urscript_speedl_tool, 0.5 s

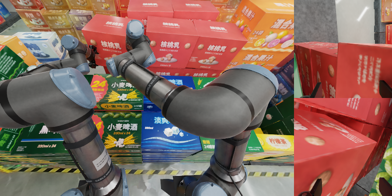R -98 487 689, -18 80 57, 23 60 -77, 88. L -368 577 736, 5 80 60, 7 -60 80, 87. Camera 1671, 2 83 56, 100 -2 0

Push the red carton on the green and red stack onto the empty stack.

speedl(in_tool([0.005, -0.008, 0.005, 0.00, 0.00, 0.00]), a=5) # right
rq_move(0) # right
speedl(in_tool([-0.002, 0.009, 0.006, 0.00, 0.00, 0.00]), a=5) # left
rq_move(0) # left
